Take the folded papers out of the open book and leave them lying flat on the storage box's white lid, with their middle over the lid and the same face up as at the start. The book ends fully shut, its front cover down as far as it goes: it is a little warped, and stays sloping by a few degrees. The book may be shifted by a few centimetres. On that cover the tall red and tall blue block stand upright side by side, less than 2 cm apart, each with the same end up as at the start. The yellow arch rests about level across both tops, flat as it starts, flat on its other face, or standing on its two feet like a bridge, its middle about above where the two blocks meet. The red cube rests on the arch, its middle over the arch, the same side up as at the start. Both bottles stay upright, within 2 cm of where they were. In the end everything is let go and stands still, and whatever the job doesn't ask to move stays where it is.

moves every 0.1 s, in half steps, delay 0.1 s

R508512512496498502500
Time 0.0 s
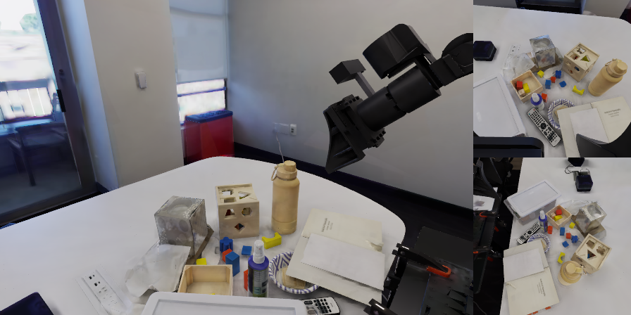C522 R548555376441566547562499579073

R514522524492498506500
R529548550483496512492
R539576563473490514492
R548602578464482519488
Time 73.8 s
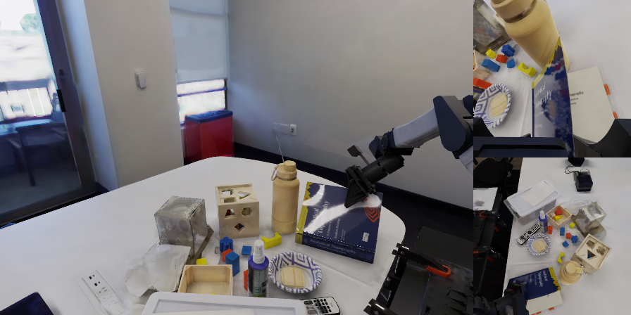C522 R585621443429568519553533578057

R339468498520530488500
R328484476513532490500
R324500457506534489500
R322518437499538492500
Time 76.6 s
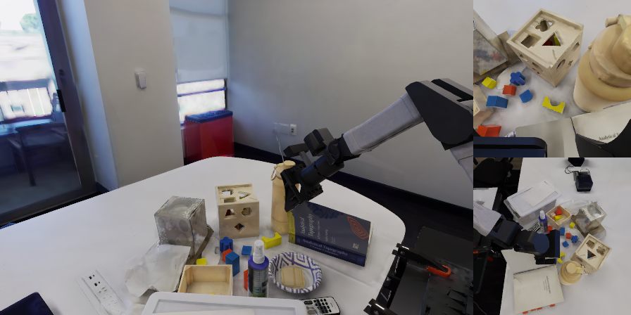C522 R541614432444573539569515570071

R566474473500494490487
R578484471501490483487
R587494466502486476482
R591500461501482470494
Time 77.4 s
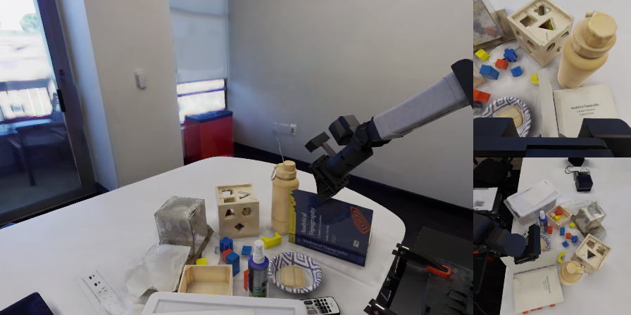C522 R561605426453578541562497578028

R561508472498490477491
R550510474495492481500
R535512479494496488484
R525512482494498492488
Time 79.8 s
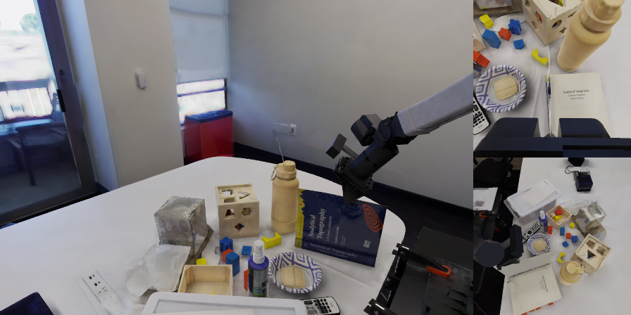C522 R575604419456582535550490586001

R507508495
R507508495
R507508498
R510512503496496499514
R514516511492490501512
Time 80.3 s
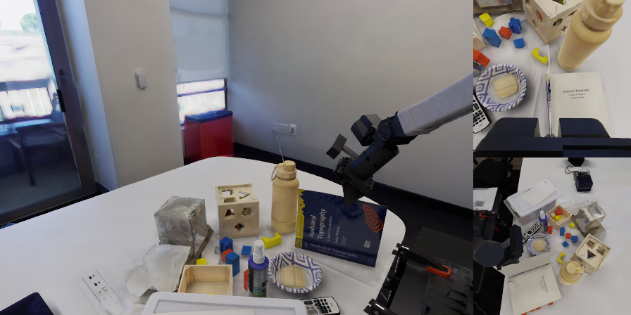C522 R576605419456583535549490586001

R524522522485486509519
R507516539485480521500
R491504549485480537505
R484494551483482546500
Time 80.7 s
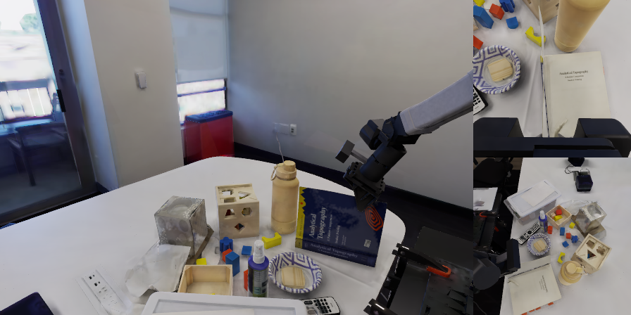C522 R587609420460588525550497587020

R485494553482486550500
R487498554483488553500
R491504555488488550500
R493508556493490546500
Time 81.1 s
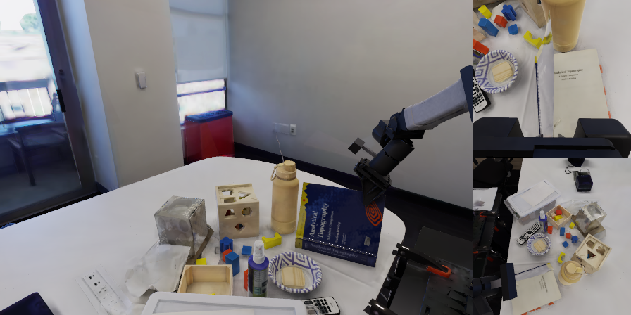C522 R595611428448584515549515586020

R496514562503490544507
R502518571510492542507
R501530575517494540511
R498542578519494536506
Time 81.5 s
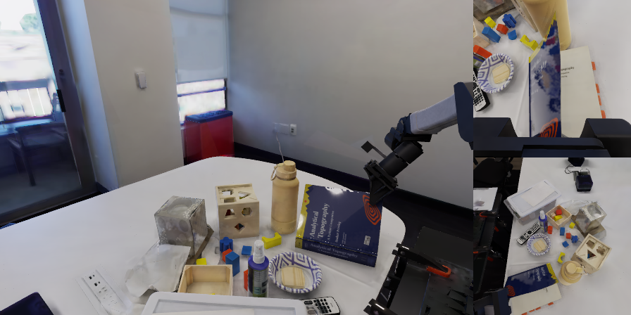C522 R603615436439578512548525584028

R486550574519494534510
R476556573520494532506
R468556564520494526509
R467554563519494524505
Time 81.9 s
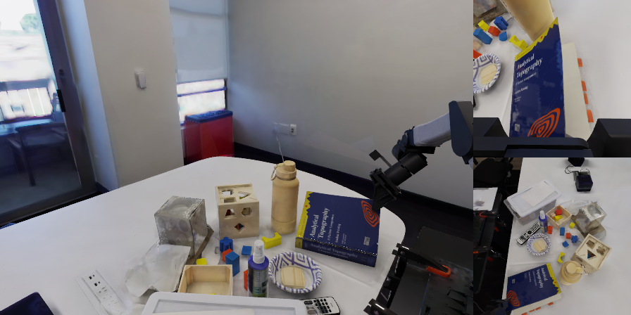C522 R608625442433573513547528584039

R467550563519494521505
R468548562520494519500
R471534561519494518506
R475522565518496520505
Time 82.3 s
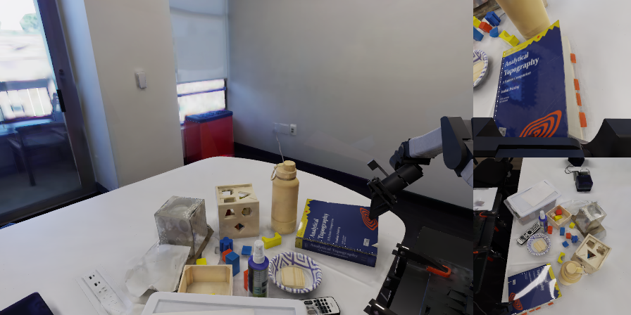C522 R609635446432572513546528585046

R477506569519496518508
R479494563516496518505
R475490544513496519505
R470492527510496519500
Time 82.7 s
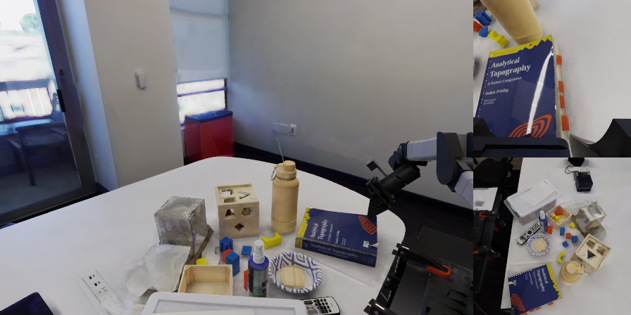C522 R612637454432572516546524586054

R463498511505496519500
R459500516508496519500
R460498524513496519500
R460500527513496519500
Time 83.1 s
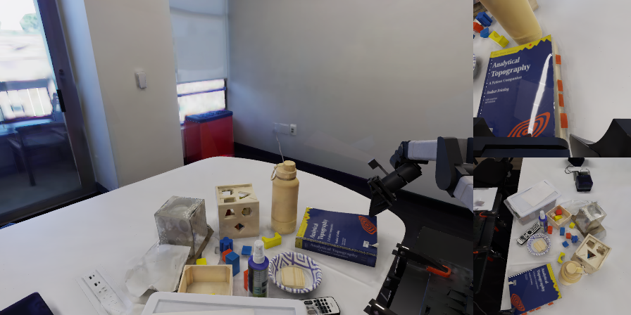C522 R613636453432571514545526585054

R464500525513496516500
R473498524511496514500
R478494518510498510500
R484490513508498506500
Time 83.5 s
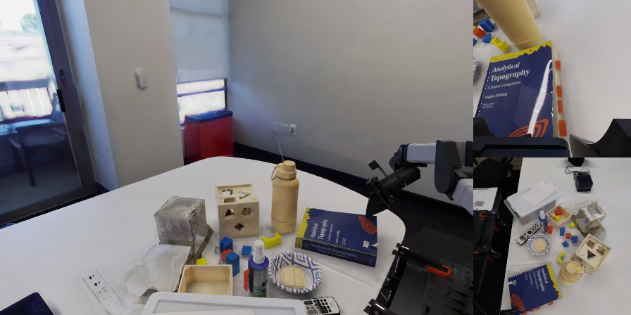C522 R611637455428567517544526586054

R487492503
R493484505
R499480507
R502480507
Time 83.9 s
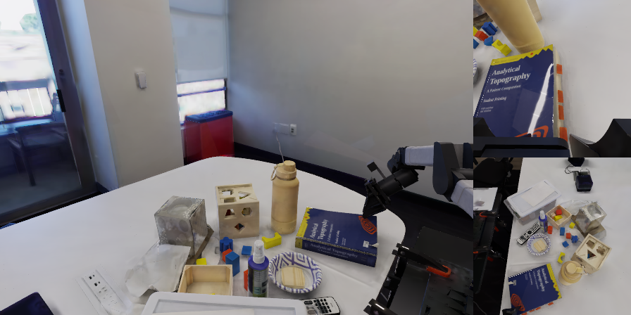C522 R608639455425565516542526587054

R505482507
R505482507
R505484507
R505486504
R504492501
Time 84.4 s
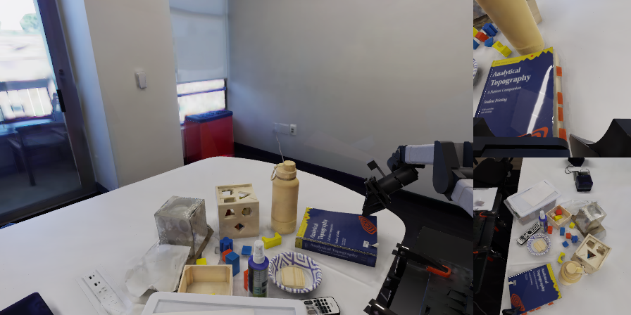C522 R608637456426564517542525587054

R503498500
R503506497
R504512495
R502512494
